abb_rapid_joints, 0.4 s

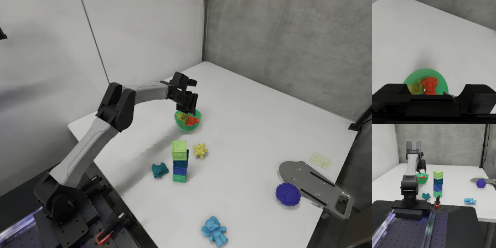R joints 10 158 136 -25 9 -7, 642 83 117, 69 -4 -72, 16 -97 21, 46. Camera 108 -412 731, 52 51 -69, 70 -71 0
MoveAbsJ [10.3,157.8,135.6,-24.8,9.1,-7.5], vmax, fine, tool0;
g_MoveTo 45.9;

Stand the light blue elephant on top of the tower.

MoveAbsJ [8.9,141.9,122.0,-20.8,9.6,-11.5], vmax, fine, tool0;
g_MoveTo 45.7;
